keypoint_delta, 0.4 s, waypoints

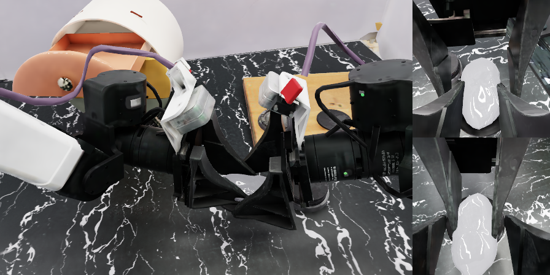R 31 325 251, -95 28 16, 18 3 98, 69. L 32 321 251, 97 11 -21, -21 2 -98, 36. Camera 433, -4 68 73, 100 6 0

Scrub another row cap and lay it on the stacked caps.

R500499500501499515497497487 L494497500504501516497503492
